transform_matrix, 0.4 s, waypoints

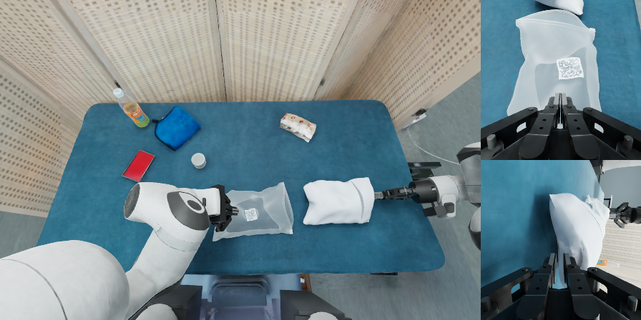R 428 -466 51, -5 92 -39, -7 39 92, 10. L 349 34 95, 8 -58 -81, -99 -12 -1, 1. Camera 246 3 756, 40 2 -92, 4 -100 -1
right matrix: -0.996 -0.069 -0.049 0.428 -0.072 0.388 0.919 -0.466 -0.045 0.919 -0.392 0.051; gripper: 0.010
left matrix: 0.090 -0.993 0.081 0.349 -0.804 -0.121 -0.582 0.034 0.588 -0.013 -0.809 0.095; gripper: 0.001

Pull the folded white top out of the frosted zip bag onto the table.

right matrix: -0.996 -0.034 -0.087 0.419 -0.094 0.400 0.912 -0.496 0.004 0.916 -0.401 0.047; gripper: 0.000
left matrix: 0.099 -0.992 0.074 0.345 -0.814 -0.124 -0.567 0.041 0.572 -0.004 -0.820 0.088; gripper: 0.000
